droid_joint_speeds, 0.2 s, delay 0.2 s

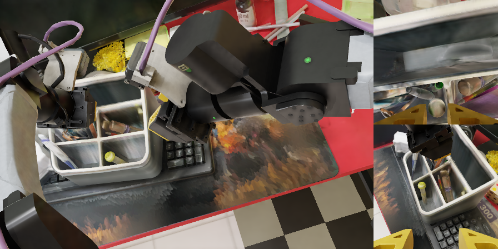R joints 63 83 74 -23 6 1, 214 134 274, 47 71 -53, 84 -53 3, 29. L joints 12 83 71 -54 9 32, 334 294 177, 43 -7 -90, -35 -93 -10, 11. Camera -110 45 735, 53 11 -84, -21 -94 -26

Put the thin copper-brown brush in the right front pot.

[0.00, 0.00, 0.00, 0.00, 0.00, 0.00, 0.70, 0.04, 0.10, 0.65, -0.49, 0.12, 0.03, 1.00]
